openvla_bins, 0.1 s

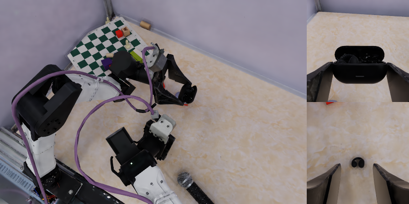R 40 115 665, 59 -42 69, 77 54 -33, 43. L 94 -32 611, 92 30 -25, -38 84 -39, 69. Camera 753, 1 -40 -92

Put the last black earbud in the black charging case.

128 130 133 130 129 128 125 128 128 128 128 128 128 81
